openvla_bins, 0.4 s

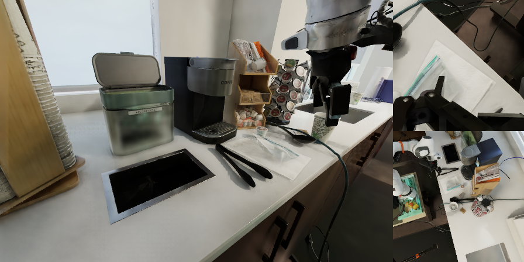R 319 -39 395, 34 78 52, -25 61 -75, 88. Camera 321, 4 -91 -42

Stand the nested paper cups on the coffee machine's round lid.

159 128 155 134 105 76 255
